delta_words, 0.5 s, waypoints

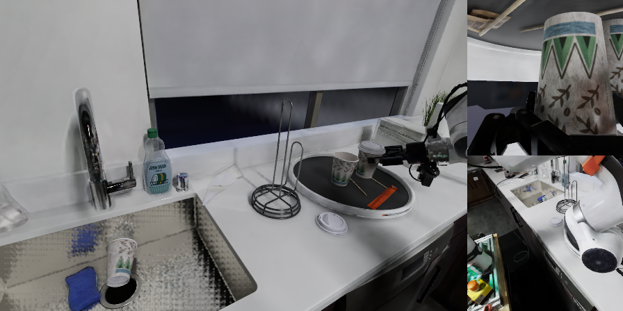R 531 336 782, -77 37 52, -56 1 -83, 76. Camera 462, 2 41 91, 100 -4 0

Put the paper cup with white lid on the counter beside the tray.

R right 1 up 11 near 18 tipnear 1 ccw 1 close 22
